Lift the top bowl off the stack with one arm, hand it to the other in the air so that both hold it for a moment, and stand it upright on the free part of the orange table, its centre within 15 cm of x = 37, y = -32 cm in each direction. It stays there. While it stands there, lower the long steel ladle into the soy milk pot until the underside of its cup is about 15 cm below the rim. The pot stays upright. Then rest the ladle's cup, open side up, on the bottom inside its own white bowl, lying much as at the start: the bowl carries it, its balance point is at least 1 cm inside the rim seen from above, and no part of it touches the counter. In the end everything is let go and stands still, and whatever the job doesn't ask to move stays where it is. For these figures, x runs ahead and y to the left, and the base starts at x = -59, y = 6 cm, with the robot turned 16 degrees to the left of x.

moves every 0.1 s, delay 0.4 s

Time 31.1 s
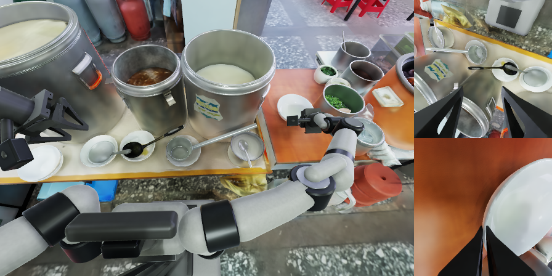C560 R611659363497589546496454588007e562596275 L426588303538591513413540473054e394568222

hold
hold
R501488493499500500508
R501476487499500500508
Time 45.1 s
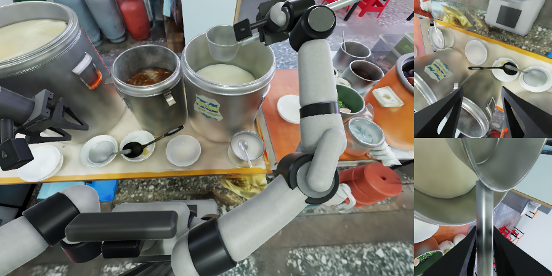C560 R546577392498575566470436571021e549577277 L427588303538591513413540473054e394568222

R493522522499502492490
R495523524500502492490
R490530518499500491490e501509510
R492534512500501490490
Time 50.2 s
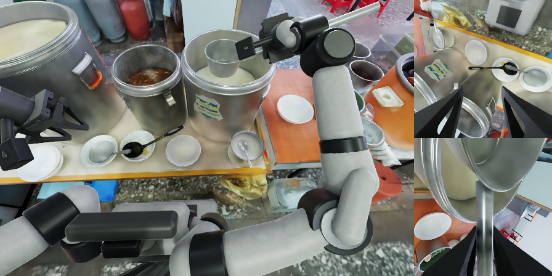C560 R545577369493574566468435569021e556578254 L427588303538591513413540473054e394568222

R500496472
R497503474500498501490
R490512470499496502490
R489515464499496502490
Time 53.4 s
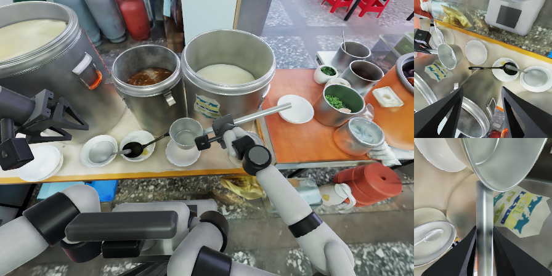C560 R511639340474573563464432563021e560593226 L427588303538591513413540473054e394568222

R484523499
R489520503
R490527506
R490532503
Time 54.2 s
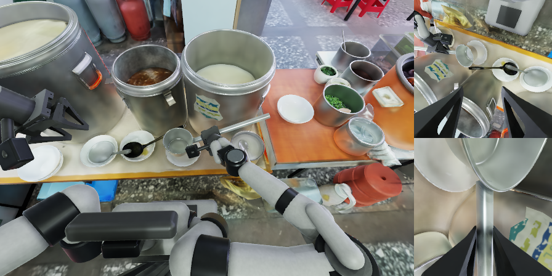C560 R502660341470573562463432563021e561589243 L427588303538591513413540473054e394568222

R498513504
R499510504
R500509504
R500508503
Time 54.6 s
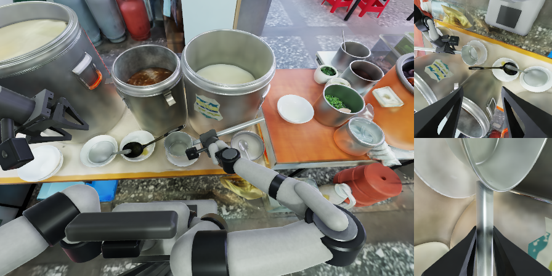C560 R501667345470573562462431562021e561588253 L427588303538591513413540473054e394568222

R500506503
R500505503
R500504503
R500503503
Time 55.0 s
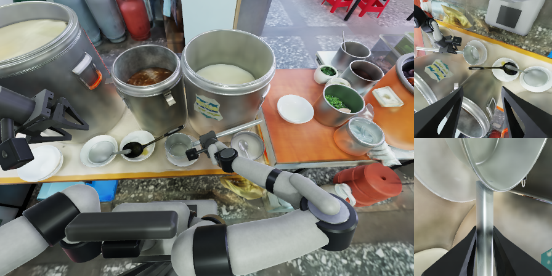C560 R501672346470573562462432562021e560588258 L427588303538591513413540473054e394568222

R499503503
R500501503
R500499502
R500498502
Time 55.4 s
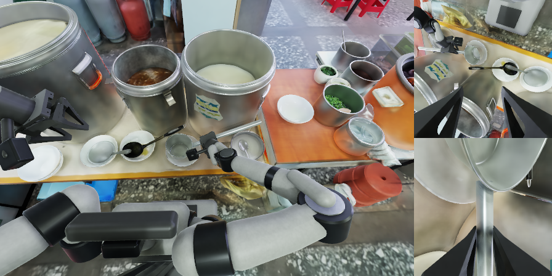C560 R501674346470573561462432563021e560589261 L427588303538591513413540473054e394568222

R499498501
R499497502
R499498501
hold
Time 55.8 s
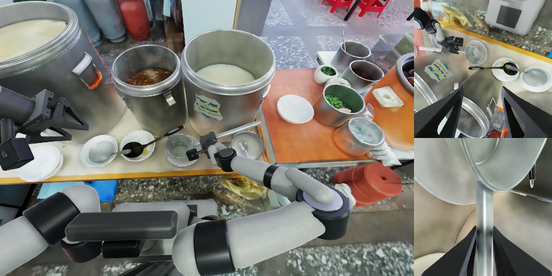C560 R501675347470573561462432563021e560589262 L427588303538591513413540473054e394568222

hold
hold
R500501500
R500503501
R500505501
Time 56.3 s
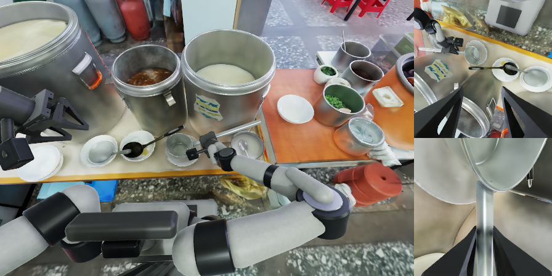C560 R501675347470573562462432562021e560589263 L427588303538591513413540473054e394568222

R500503501
R500503501
R500504501
R501505501
R500503501
R500503501500499501490
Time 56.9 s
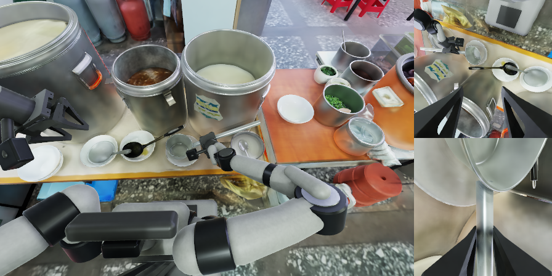C560 R501677348470573561462432563021e560590264 L427588303538591513413540473054e394568222

R500503501
R500504501
R498502500
R499503500
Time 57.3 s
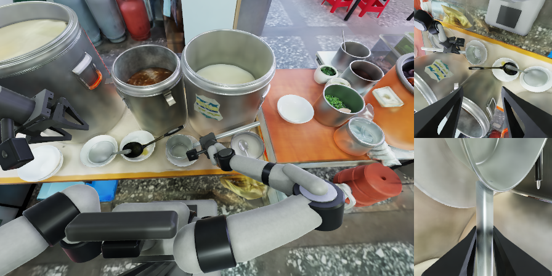C560 R501679348470573561463432563021e560590266 L427588303538591513413540473054e394568222

R500503501
R500505501
R500505501
R500505501
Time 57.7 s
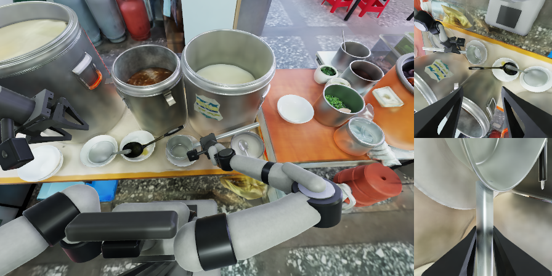C560 R501680348469573561463431563021e560591267 L427588303538591513413540473054e394568222

R500504500e504505502
R499504500e504505502
R501505498
R500506497
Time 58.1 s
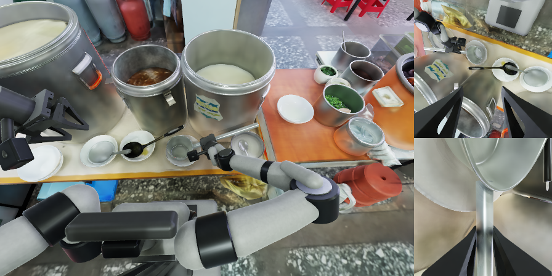C560 R501682349468573561463431563021e560592269 L427588303538591513413540473054e394568222

R499505498
R499505499
R499505499
R501505500
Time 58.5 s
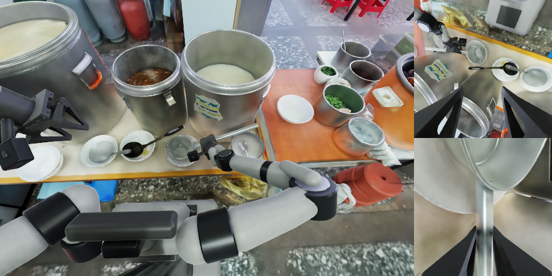C560 R501684349469572561463431562021e561594270 L427588303538591513413540473054e394568222

R501506499
R500500500500500500490
R500500500
hold
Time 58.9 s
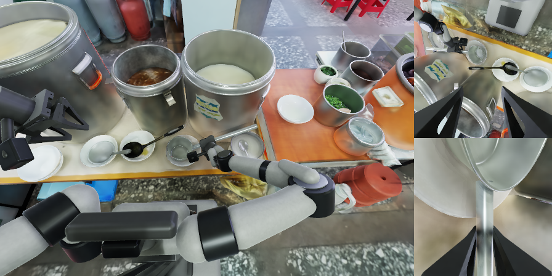C560 R500686349468572562463431562021e561595271 L427588303538591513413540473054e394568222

hold
R500501499500500500522
R501501499500500500522
R501500499500500500520
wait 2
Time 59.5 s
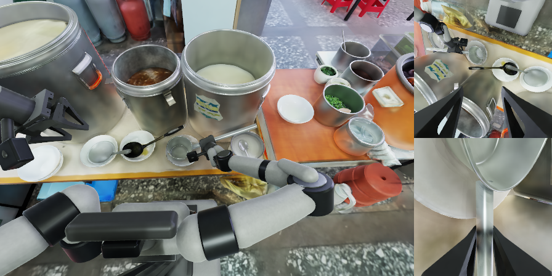C560 R500686350468571562463430561021e561595272 L427588303538591513413540473054e394568222

hold
hold
R501497498
R502495496
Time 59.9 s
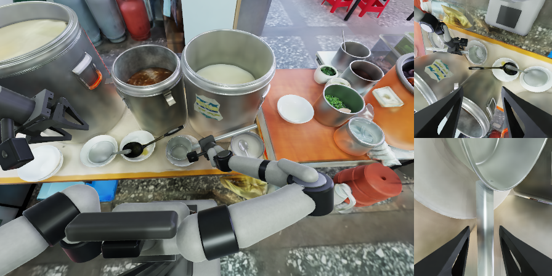C560 R500686350468571562463430561041e561595271 L427588303538591513413540473054e394568222

R505489491
R504483485
R506475481
R509469481
R508464483
R508462485
R505463488
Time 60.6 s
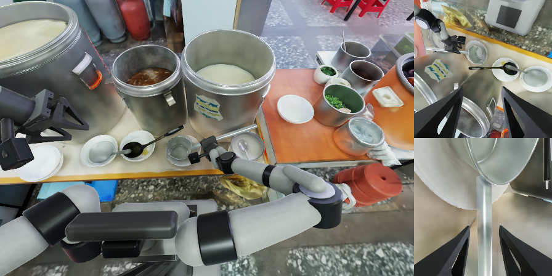C560 R503680345468571563463430561041e562592262 L427588303538591513413540473054e394568222

R505465490
R503472493
R501477496
R499488496
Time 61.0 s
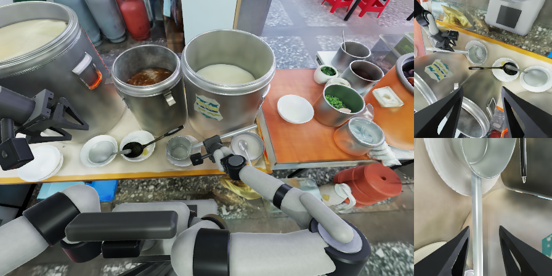C560 R506668340468571563463430561041e562590245 L427588303538591513413540473054e394568222

R498495497
R497499498
R497499498
R497499498
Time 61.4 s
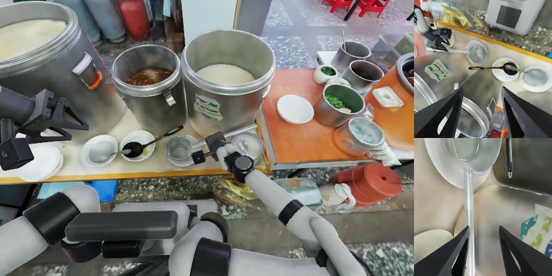C560 R508658338469571563463429560041e561592234 L427588303538591513413540473054e394568222

R497499498
R497499498
R498499499
hold
hold
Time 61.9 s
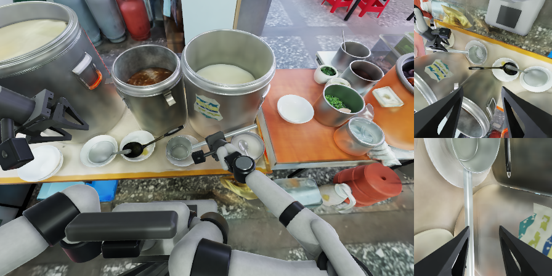C560 R508658338468571563463429560041e561592233 L427588303538591513413540473054e394568222

hold
hold
hold
hold
